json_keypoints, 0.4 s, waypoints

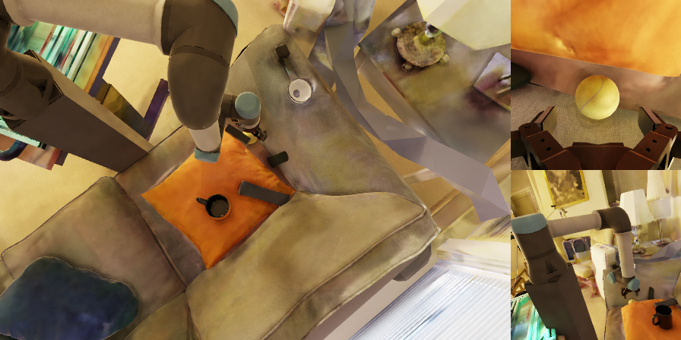R 275 437 103, 0 -1 -100, -95 -31 0, 85. Camera 571 236 1350, -13 10 -99, 61 79 0
{"arm": {"points": [274.6, 438.0, 222.9, 324.6, 453.7, 102.9, 224.9, 420.9, 102.9]}}

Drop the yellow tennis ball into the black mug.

{"arm": {"points": [273.9, 437.6, 176.3, 324.2, 453.3, 56.5, 224.5, 420.7, 56.2]}}
